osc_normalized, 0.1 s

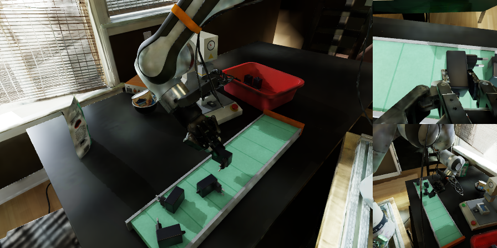R 408 97 107, -76 0 -65, 1 100 -1, 28. Camera 191 502 535, 51 -63 -59, -80 -60 -4

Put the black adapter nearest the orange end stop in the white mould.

[-0.035, -0.134, 0.084, -0.001, -0.011, -0.152, 1.00]
